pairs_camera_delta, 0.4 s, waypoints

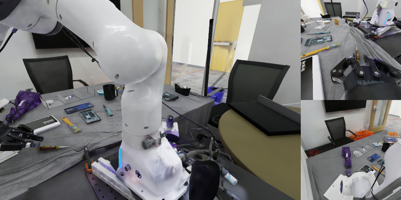R -442 164 607, 85 35 39, 25 37 -89, 36. Camera 433, 0 -92 -38

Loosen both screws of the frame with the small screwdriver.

position x=+3 y=+2 z=+0 rotation rx=-0.4 ry=+0.3 rz=-0.1 grip=-1
